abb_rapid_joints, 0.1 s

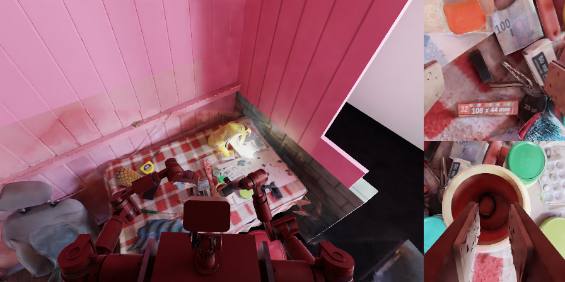R joints 152 -99 -109 -89 17 112 -4, 442 -82 166, 36 26 -89, 58 -82 0, 19. L joints 13 87 -22 -73 -60 84 -51, 495 124 104, 13 -25 -96, -21 -95 22, 73. Camera -80 -17 1224, 63 2 -78, 3 -100 0
T_ROB_R: MoveAbsJ [151.9,-98.9,-109.0,-89.0,16.7,112.3,-3.8], vmax, fine, tool0;
T_ROB_R: g_MoveTo 18.9;
T_ROB_L: MoveAbsJ [13.2,86.9,-21.8,-73.0,-60.4,83.7,-50.7], vmax, fine, tool0;
T_ROB_L: g_MoveTo 73.4;

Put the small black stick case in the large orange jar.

T_ROB_R: MoveAbsJ [153.5,-99.2,-108.7,-89.4,16.7,114.4,-3.8], vmax, fine, tool0;
T_ROB_R: g_MoveTo 18.0;
T_ROB_L: MoveAbsJ [12.6,87.9,-21.4,-71.2,-60.7,84.5,-51.8], vmax, fine, tool0;
T_ROB_L: g_MoveTo 74.0;
